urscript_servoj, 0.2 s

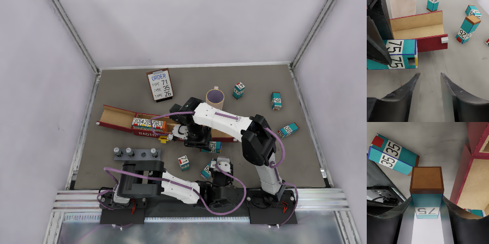R joints 55 118 102 -85 1 -27, 202 -57 113, -12 -16 -98, 98 -16 -9, 35. L joints -93 113 58 30 -79 -34, 137 -120 124, 97 -23 -9, -21 -96 18, 30. Camera -157 10 965, 49 4 -87, 0 -100 -5
servoj([0.9537, 2.0564, 1.7827, -1.4853, 0.0236, -0.4655]) # right
rq_move(157) # right
servoj([-1.6267, 1.9679, 1.0164, 0.5299, -1.3870, -0.5946]) # left
rq_move(171) # left

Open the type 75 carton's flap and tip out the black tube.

rq_move(189) # right
servoj([-1.6260, 1.9601, 1.0046, 0.5294, -1.3790, -0.5889]) # left
